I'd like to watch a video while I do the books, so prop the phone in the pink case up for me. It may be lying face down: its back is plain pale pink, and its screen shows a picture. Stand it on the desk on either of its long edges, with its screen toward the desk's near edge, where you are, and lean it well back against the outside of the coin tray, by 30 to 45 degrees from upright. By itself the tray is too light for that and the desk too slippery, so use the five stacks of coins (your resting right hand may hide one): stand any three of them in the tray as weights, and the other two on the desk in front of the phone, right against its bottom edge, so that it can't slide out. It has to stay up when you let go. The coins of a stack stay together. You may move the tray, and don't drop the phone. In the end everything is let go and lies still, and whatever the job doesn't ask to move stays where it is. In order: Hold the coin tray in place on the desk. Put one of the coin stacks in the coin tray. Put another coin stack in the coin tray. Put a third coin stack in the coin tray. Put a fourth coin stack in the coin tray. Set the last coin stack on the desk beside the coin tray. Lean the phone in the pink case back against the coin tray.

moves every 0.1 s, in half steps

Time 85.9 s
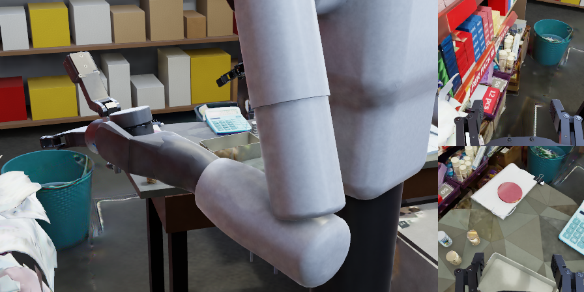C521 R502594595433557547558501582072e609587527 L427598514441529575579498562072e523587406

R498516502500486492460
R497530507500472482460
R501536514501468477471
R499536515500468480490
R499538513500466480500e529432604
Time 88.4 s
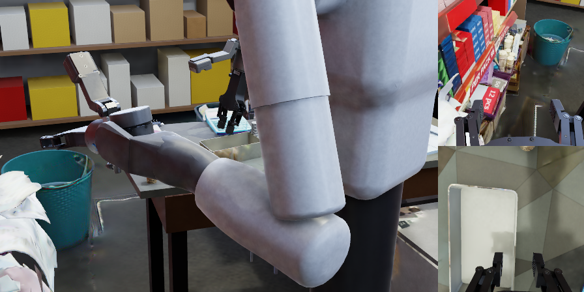C521 R501628603473595485450500587032e588548579 L427598514441529575579498562072e523587406

hold
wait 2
R501508496
R502516491
R503522493
R501524496
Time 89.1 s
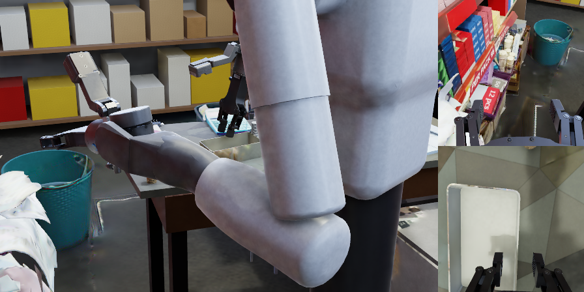C521 R501630602474595485450500587032e588549578 L427598514441529575579498562072e523587406

R502522498
R502520498
R500516498e497494503
R500510498500498500468e499492504
R503502503500498500468
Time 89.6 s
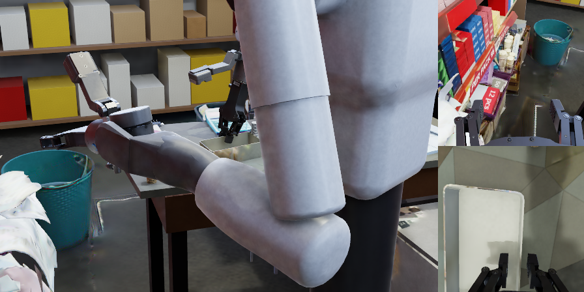C521 R501634601474595484450500586011e587549578 L427598514441529575579498562072e523587406

R501500504500500500479
hold
hold
hold
R502498502500508500499
R504496501500518500499
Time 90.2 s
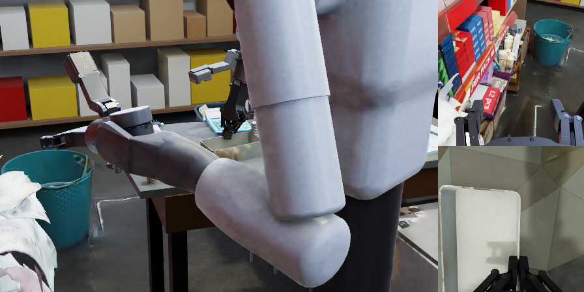C521 R501634602474595485452500588002e587549578 L427598514441529575579498562072e523587406

R508496500500520502499
R508500498500520502499
R508502500500520500499
R506504499500518500498
R504502499500510500499
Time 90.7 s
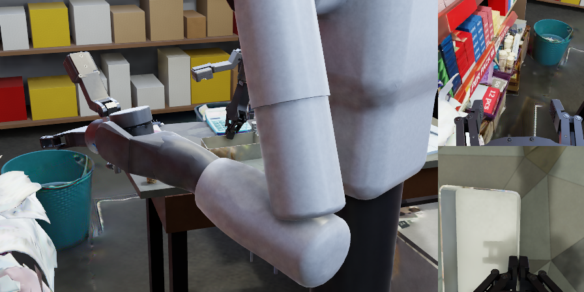C521 R503634603471595491469500595002e592551578 L427598514441529575579498562072e523587406

R503502497
hold
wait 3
R500500500500502500527
R500498500500500500527
R500498500500500500521
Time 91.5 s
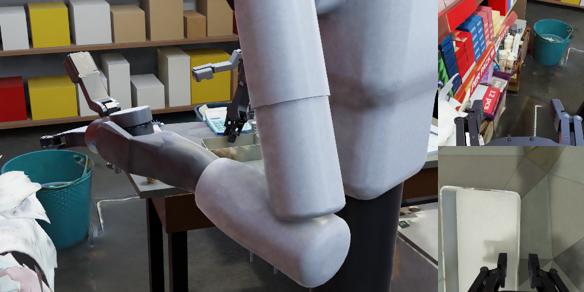C521 R503634602471595491470500595025e593551578 L427598514441529575579498562072e523587406

R500496500500500500505
R500468502
R500442502
R512444528500502502518
R529462549500506502518
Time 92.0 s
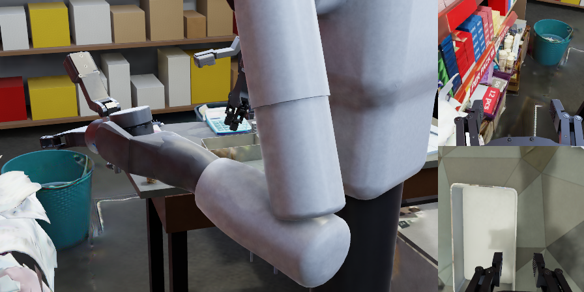C521 R505625605471595491471500596038e595547579 L427598514441529575579498562072e523587406

R535478554500508500512
R534492552500508500500
R535506554500506500500
R536512553500508500500
R528508541500506500500
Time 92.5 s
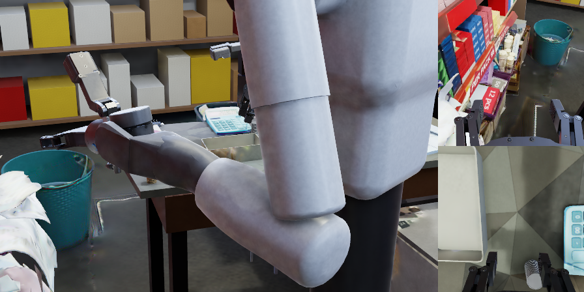C521 R514625618470595493476500597045e598545580 L427598514441529575579498562072e523587406

R521506532
R518506527500504500500
R516504525
R513504520
R510502516
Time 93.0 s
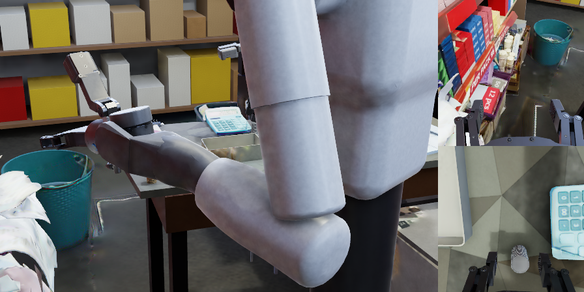C521 R518627624470595493478500598045e598545580 L427598514441529575579498562072e523587406

R507502513500502500500
R507502511
R507502513
R507502511500502500500
R504500507
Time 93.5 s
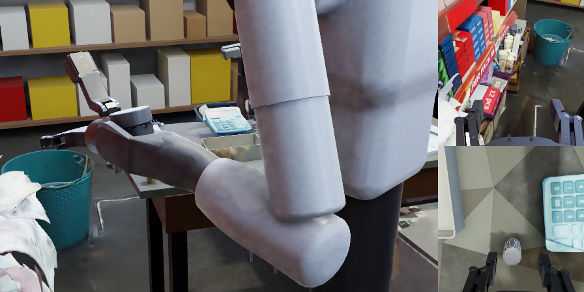C521 R520627626470595494479500598045e597545580 L427598514441529575579498562072e523587406

Re497490505
Re497490505
hold
hold
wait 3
R498508492
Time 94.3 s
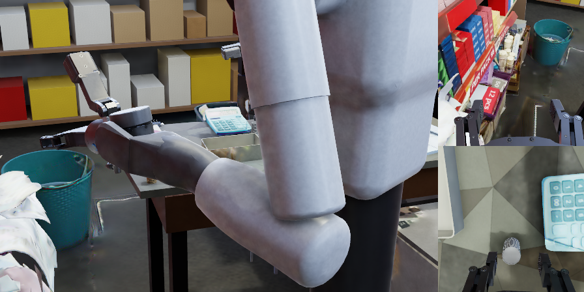C521 R520627626470595494480500598045e597544580 L427598514441529575579498562072e523587406

R497518486
R499528486
R500532492
R499534496
R502534498
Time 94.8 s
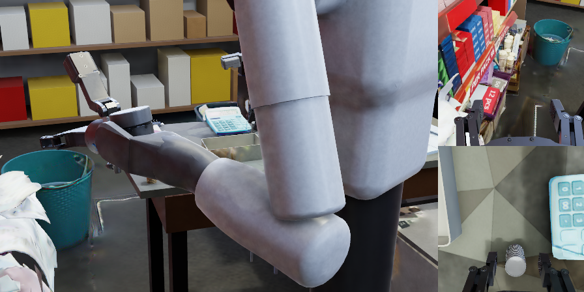C521 R519634625469595494480500598045e596546579 L427598514441529575579498562072e523587406

R501520496500500498464
R501508496500500498464
R500502498500500500474
R500502498500500500488
R500502498500500500488
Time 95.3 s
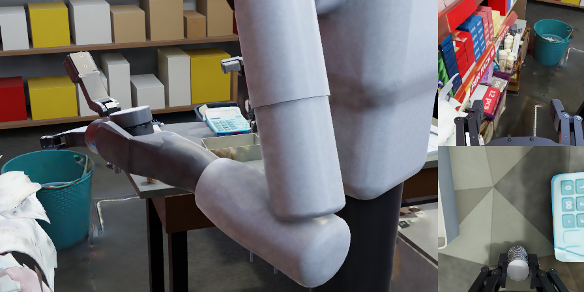C521 R519635625470595494480500598022e596546579 L427598514441529575579498562072e523587406

R499502496498500500488
R500476498
R500450498
R494418491
R491400479
R484430454
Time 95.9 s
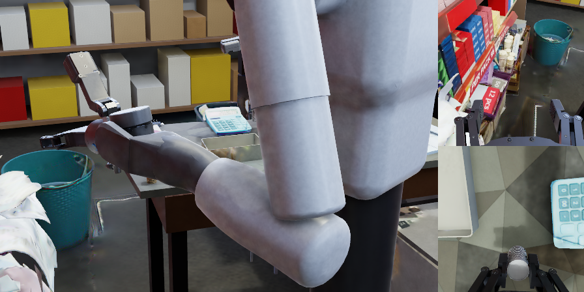C521 R519621621470595494481501598022e601542580 L427598514441529575579498562072e523587406

R478470437
R479494425
R489496451
R490502453
R487510443
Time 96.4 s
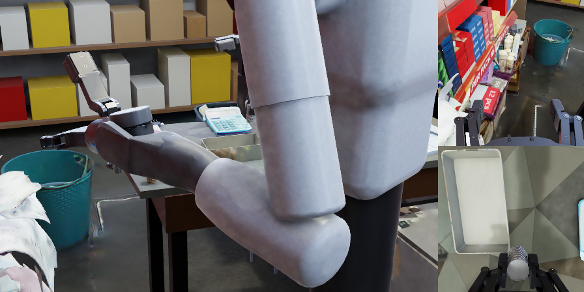C521 R515619607470595494481500598022e606542579 L427598514441529575579498562072e523587406

R482514426
R487508452
R494524475
R495538489
R497544486
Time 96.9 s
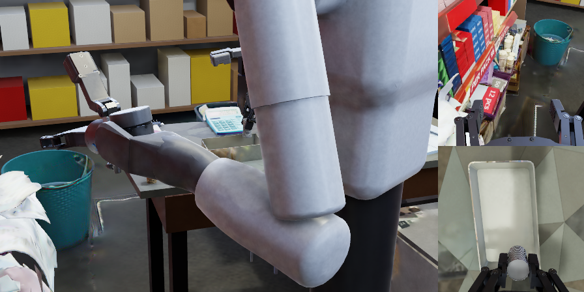C521 R513624599470595494480500598022e607546578 L427598514441529575579498562072e523587406

R498534490
R498526492
R499520496
R500518498
R500516500
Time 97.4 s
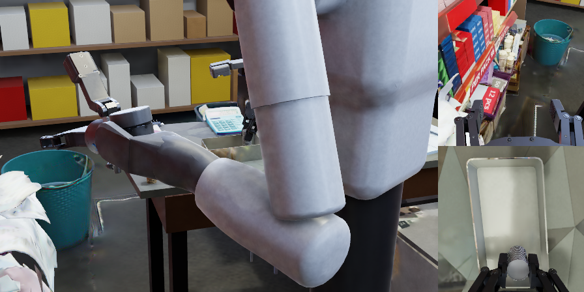C521 R513631597470595494480500598022e606548577 L427598514441529575579498562072e523587406

R500516500
R498516500
R500516500
R500510500
hold
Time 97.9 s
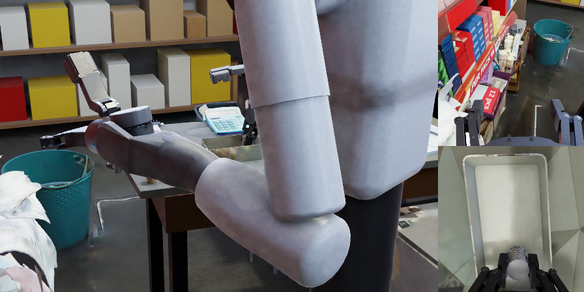C521 R513634597470595493480500598022e605550576 L427598514441529575579498562072e523587406

hold
hold
hold
R500500500502500500519
R500498500502500500519
R500496498500500500515
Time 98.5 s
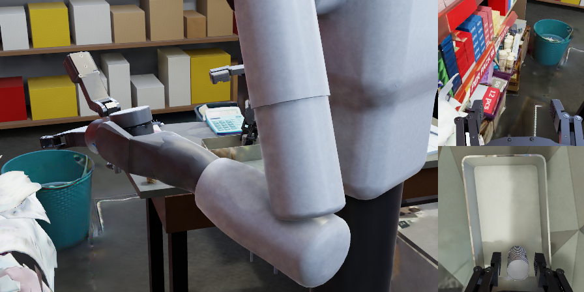C521 R513634597470595494480500598036e605550576 L427598514441529575579498562072e523587406

R500496500
R500472500
R500448500
R469434499500500500506
R443436492500500500506
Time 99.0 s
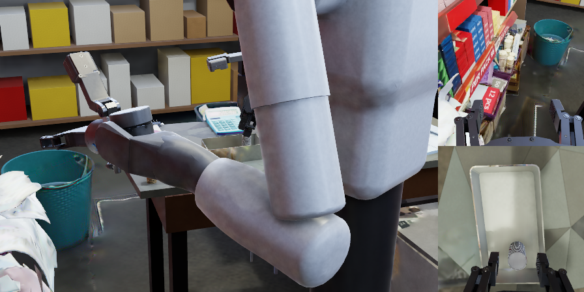C521 R510625596471595493480501598043e603547578 L427598514441529575579498562072e523587406

R425464486500498502505
R426494488
R436508488
R434506490
R433506492
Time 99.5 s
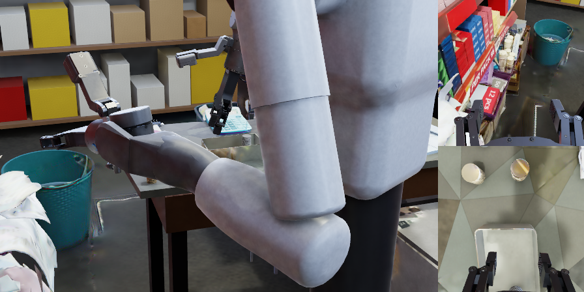C521 R494624593470595493480501598046e590550578 L427598514441529575579498562072e523587406

R434506490
R437506492
R439506493
R445504494
R458504497
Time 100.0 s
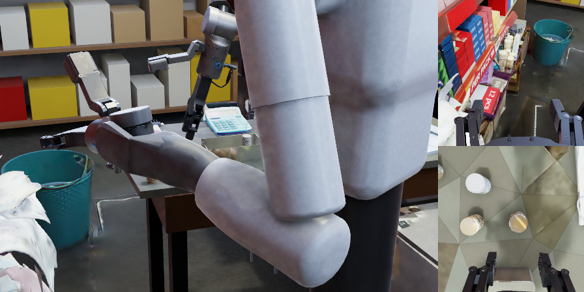C521 R477626590470595493480501598046e573551575 L427598514441529575579498562072e523587406

R467502497
R473500498
R475500499
R480500500
R484500500e484488502
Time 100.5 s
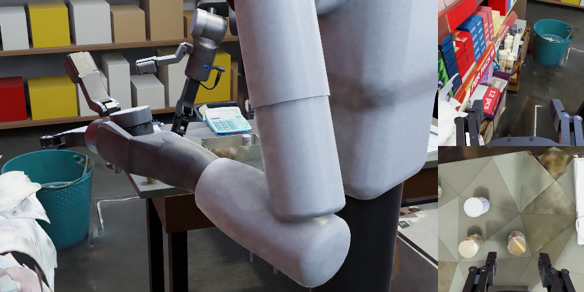C521 R471627589470595493480501598046e567551573 L427598514441529575579498562072e523587406

R485498499e486486501
R486498503
R484500500
R488498501
R494498501
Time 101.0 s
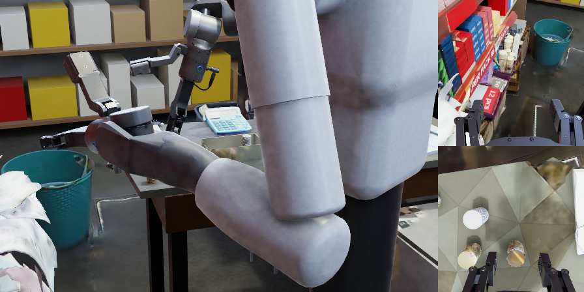C521 R468628589470595493480501598046e563550573 L427598514441529575579498562072e523587406

R498496502
hold
hold
hold
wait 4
R503512497
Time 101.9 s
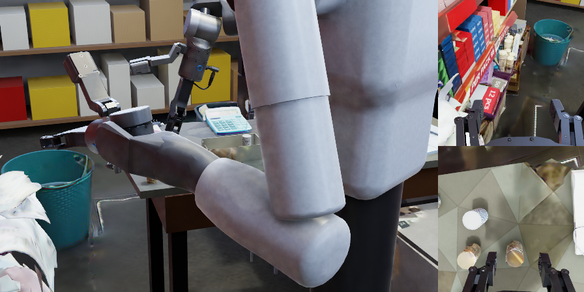C521 R468627589470595493480500598046e563550573 L427598514441529575579498562072e523587406

R505522495
R503530495
R502530498
R500532498
R502534498
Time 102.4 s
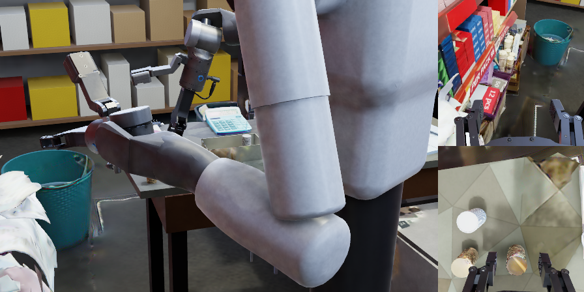C521 R469634588470595493480500598046e563552571 L427598514441529575579498562072e523587406

R502522498500500500463
R502510500500500500463
R500502500500500500474
R500502500500500500488
R500502500500500500488
R500502500500500500488
R500478500
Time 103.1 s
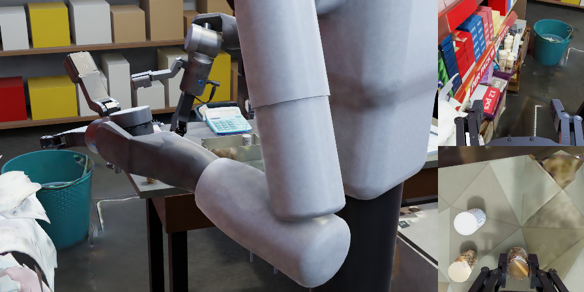C521 R469635588470595493480500598022e563552571 L427598514441529575579498562072e523587406

R500454500
R504422501
R511404502
R534430507
R556462510
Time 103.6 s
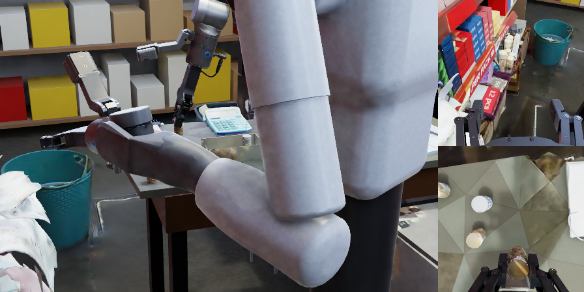C521 R474619589470595494480500598022e571547577 L427598514441529575579498562072e523587406

R568486510
R569492507
R569498505
R572502509
R569510507e567486508
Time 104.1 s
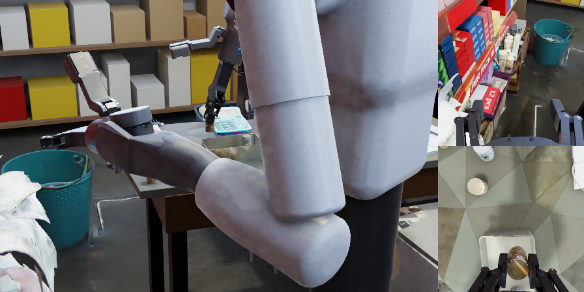C521 R492619592470595494480500598022e588546580 L427598514441529575579498562072e523587406

R570518509e564484504
R568522510
R540532503
R516540498
R507540496
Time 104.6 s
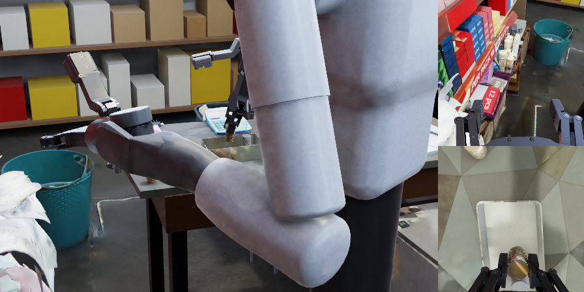C521 R503626594470595494480500598022e598546579 L427598514441529575579498562072e523587406

R506532499
R504524499
R502520500
R502518500
R500516498
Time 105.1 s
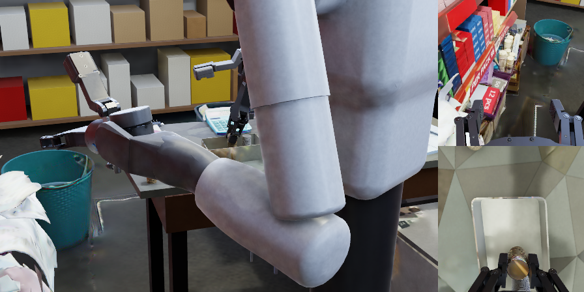C521 R504632594470595494480500598022e598548579 L427598514441529575579498562072e523587406

R500514498
R500514498
R500514500
R500508500
hold
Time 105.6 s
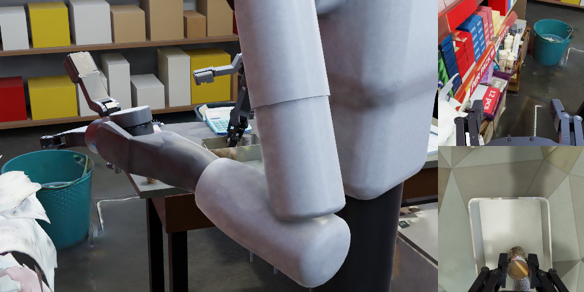C521 R504634594470595493480500598022e597549578 L427598514441529575579498562072e523587406

hold
hold
R500500498500500500519
R500500498500500500519
R500498498500500500515
R500496500
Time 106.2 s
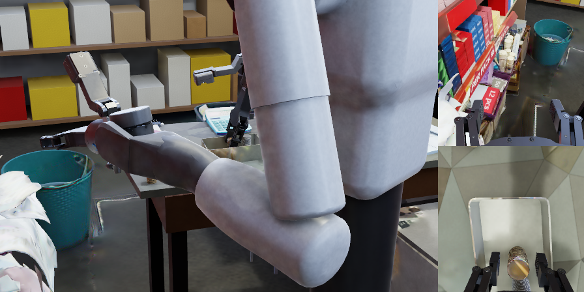C521 R504634594470595494480500598039e597549578 L427598514441529575579498562072e523587406

R500470500
R500446500
R470436484500500502507
R446442467500500502507
R431468456
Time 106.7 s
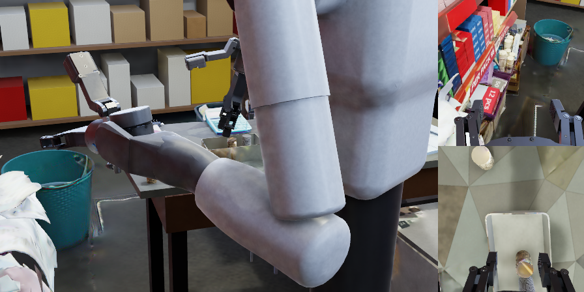C521 R498624590470595494480500598045e594547579 L427598514441529575579498562072e523587406

R434494459
R442508462
R443510464
R445510465e447506493
R454508467e454502494
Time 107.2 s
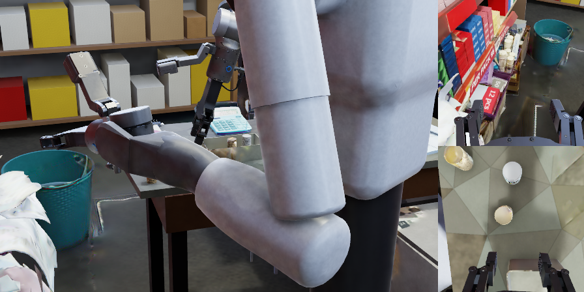C521 R483626580470595493480500598046e581551577 L427598514441529575579498562072e523587406

R467504481
R472502484
R477502487
R479502488
R484500491
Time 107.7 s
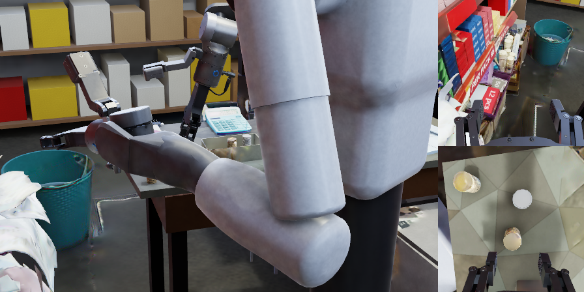C521 R477627576470595494480500598046e575552576 L427598514441529575579498562072e523587406

R486500491
R486500493e484486503
R486500493e484484503
R487498499
R491498496
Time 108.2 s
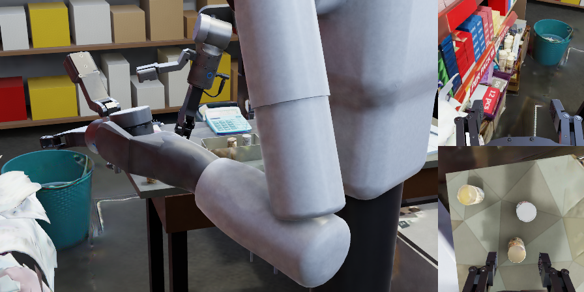C521 R474627574470595494480500598046e572551575 L427598514441529575579498562072e523587406

R495498497
hold
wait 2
R498510500
R498520500
R500528498
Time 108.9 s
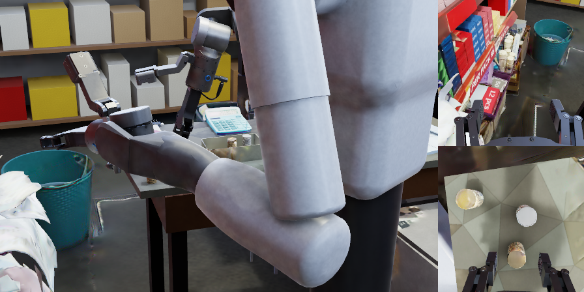C521 R473630574470595494480500598046e571551575 L427598514441529575579498562072e523587406

R502532498
R502532500
R502530500e492498500
R502518500500500500463e494494501
R500506502502500500463
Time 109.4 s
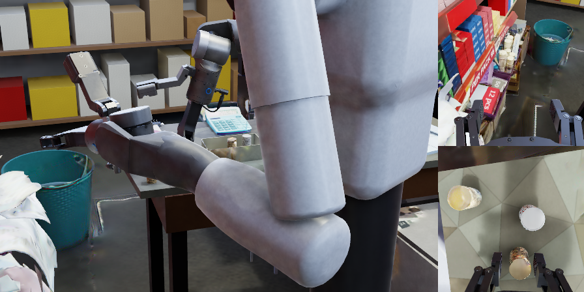C521 R473636573470595494480500598028e570552574 L427598514441529575579498562072e523587406

R498498502500500500474
R498498500500500500489
R498498500500500500488
R498498500500500500488
R500474500
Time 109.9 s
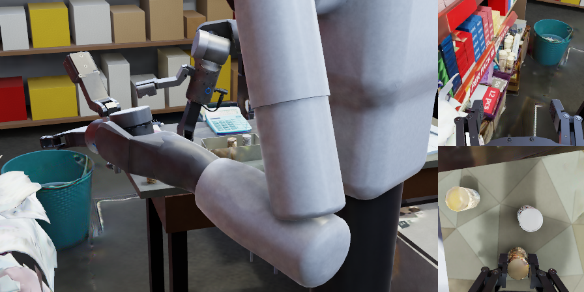C521 R473635574470595494480500598021e570551574 L427598514441529575579498562072e523587406

R500448500
R504418507
R513402513
R532434532
R546470541e549458526
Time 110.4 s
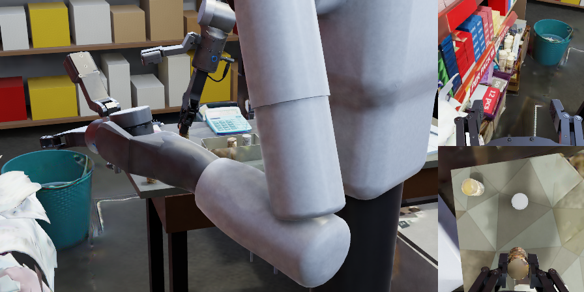C521 R478619577470595493480501598021e576544579 L427598514441529575579498562072e523587406

R560494548e552460523
R538494533
R537504529
R544512531
R558518549
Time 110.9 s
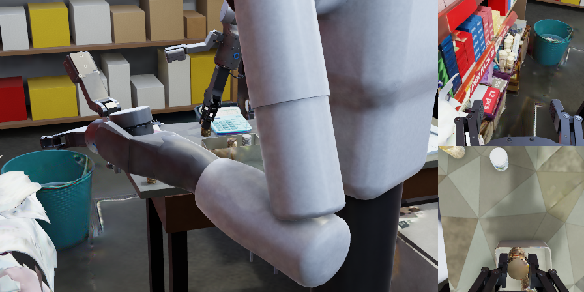C521 R490620587470595494480500598021e585539582 L427598514441529575579498562072e523587406

R535512529
R517526513
R507538505
R511546506e496504499
R509536504e496500499
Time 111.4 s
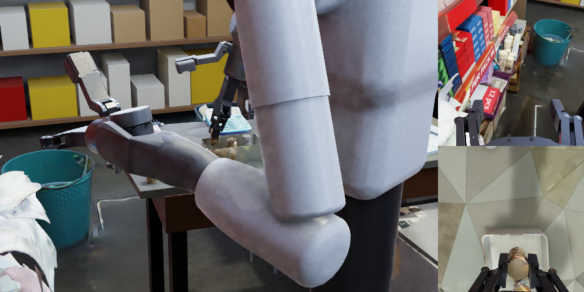C521 R494627590470595493480500598021e588539582 L427598514441529575579498562072e523587406

R507526505
R503520503
R502520500
R500518500
R500518500
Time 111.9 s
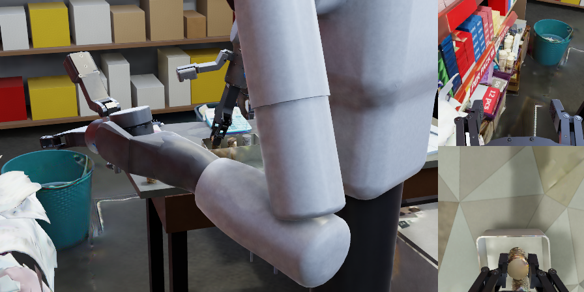C521 R494632591470595494480500598021e587540582 L427598514441529575579498562072e523587406

R500518500
R502518500
R502510500
R500506500
R500502500
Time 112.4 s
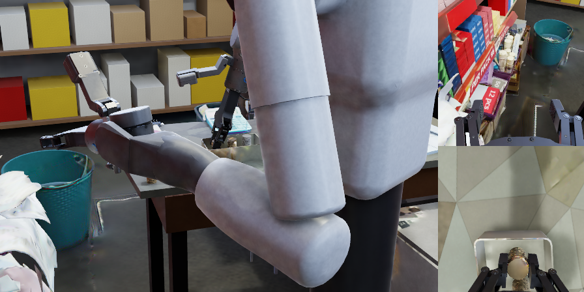C521 R494634591470595494480500598021e587541581 L427598514441529575579498562072e523587406

hold
hold
hold
R500500500500500500519
R500500500500500500519
R500498500500500500516
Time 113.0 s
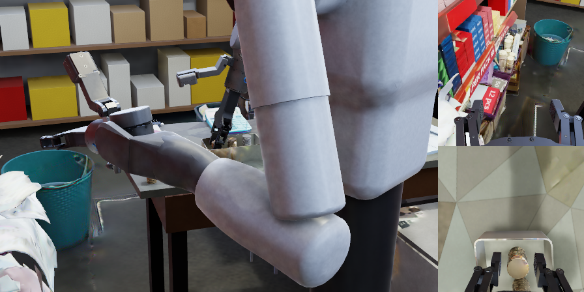C521 R494634591470595494480500598037e587541581 L427598514441529575579498562072e523587406

R500496500
R500468502
R498444502
R466436487500500502506
R438446469500498502506
